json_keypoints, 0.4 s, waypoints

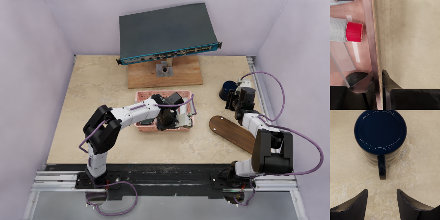R 375 -345 83, 80 -9 -60, -11 -99 0, 42. L 240 11 62, 3 -22 -97, -100 2 -4, 8. Camera -160 17 970, 48 -1 -88, 0 -100 1
{"right": {"points": [279.1, -334.6, 155.0, 378.2, -314.8, 83.3, 371.2, -376.2, 83.2]}, "left": {"points": [235.8, 37.5, 179.0, 225.4, 11.3, 61.5, 253.6, 10.8, 62.5]}}

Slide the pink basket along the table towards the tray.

{"right": {"points": [279.2, -335.7, 155.3, 378.4, -315.6, 83.8, 371.3, -376.8, 83.4]}, "left": {"points": [232.3, 31.5, 180.6, 202.3, 4.7, 64.4, 255.5, -0.9, 64.2]}}
